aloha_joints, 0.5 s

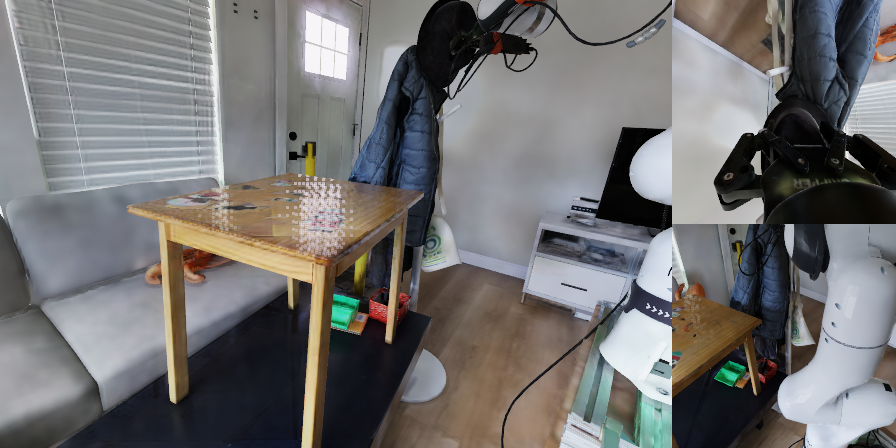R joints -44 0 10 -103 2 163 -3, 617 -428 939, 72 -47 -51, 53 85 -2, 80. Camera 89 717 733, 64 -70 -30, -73 -69 5
[-0.775, 0.002, 0.168, -1.801, 0.038, 2.847, -0.061, 0.92]

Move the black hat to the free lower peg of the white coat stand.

[-0.776, -0.023, 0.167, -1.789, 0.052, 2.809, -0.071, 0.42]
